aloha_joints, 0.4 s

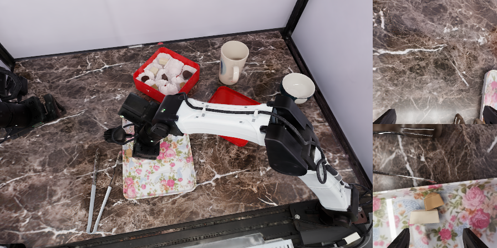R joints 62 136 114 -42 -8 -22, 268 97 51, 9 44 -89, 99 -14 4, 58. L joints -7 86 65 -41 8 -22, 359 331 141, 44 -21 -88, 14 -95 29, 95. Camera -35 4 716, 48 -8 -88, -16 -99 0
[-0.123, 1.498, 1.137, -0.717, 0.143, -0.376, 1.00, 1.083, 2.380, 1.995, -0.739, -0.141, -0.376, 0.61]

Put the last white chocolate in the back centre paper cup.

[-0.123, 1.498, 1.137, -0.717, 0.143, -0.376, 1.00, 1.089, 2.392, 2.017, -0.776, -0.173, -0.382, 0.62]
